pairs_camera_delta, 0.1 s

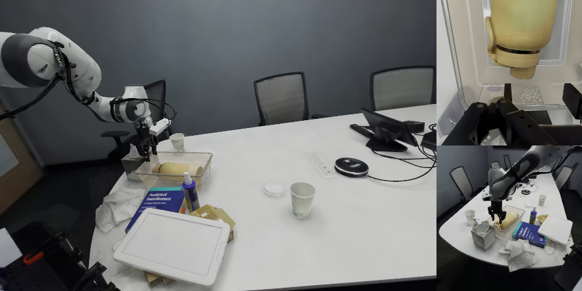R -327 55 1038, 7 88 47, -27 47 -84, 61. Camera 628, -11 -88 -46

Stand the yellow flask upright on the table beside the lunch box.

position x=-1 y=+16 z=+20 rotation rx=+0.5 ry=-0.2 rz=+0.4 grip=+1
